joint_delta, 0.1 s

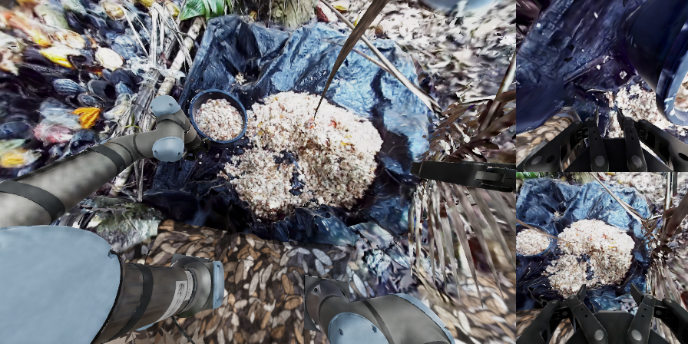R joints -72 -52 -111 -77 82 17, 370 -340 534, 50 1 -87, -2 -100 -3, 88. L joints -72 -104 -113 -55 92 -34, 520 318 180, -4 3 -100, 78 -62 -5, 41. Camera 228 -40 803, 36 11 -93, 13 -99 -7

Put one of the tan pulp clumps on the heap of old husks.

R500500500500500500501 L395467427599496396501
